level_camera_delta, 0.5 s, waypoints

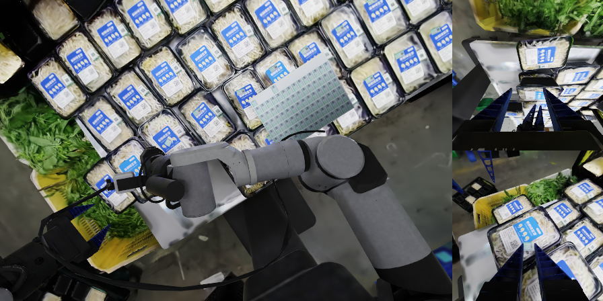R -235 644 -128, -66 74 -10, -16 -1 99, 24. L -353 612 -260, 23 96 17, -57 0 82, 70. Camera 828, 0 99 -12, 100 0 0

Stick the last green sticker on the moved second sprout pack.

R481504490499499500489 L500500500500500500499
